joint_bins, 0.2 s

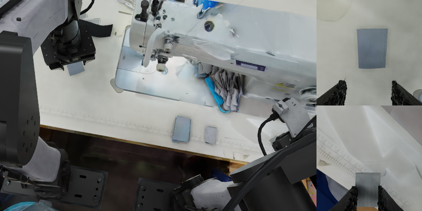R joints -55 92 56 -55 -8 -95, 165 -340 56, 10 9 -99, 63 -78 -1, 23. L joints 4 94 57 -55 -2 -25, 264 164 54, -2 2 -100, 48 -87 -3, 48. Camera -3 -2 708, 30 -7 -95, 17 -98 12

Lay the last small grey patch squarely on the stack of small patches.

128 128 128 128 128 128 56 129 132 129 130 128 128 134
